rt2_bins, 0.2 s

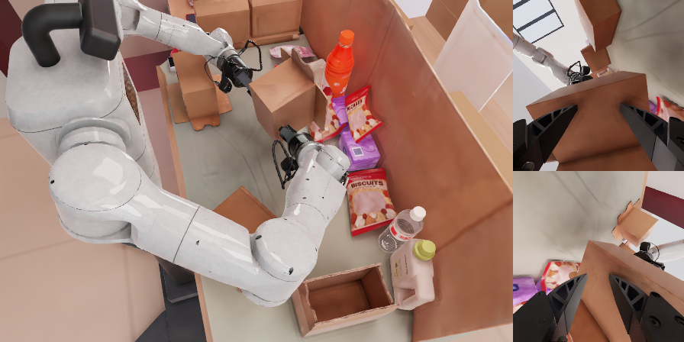R 434 63 184, 1 84 -54, -64 42 65, 38. L 380 199 204, 33 -94 -7, 41 21 -89, 83. Camera 159 -496 993, 15 49 -86, 96 -28 0

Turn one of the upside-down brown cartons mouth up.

0 129 128 125 128 126 129 143 130 128 125 133 119 123 21
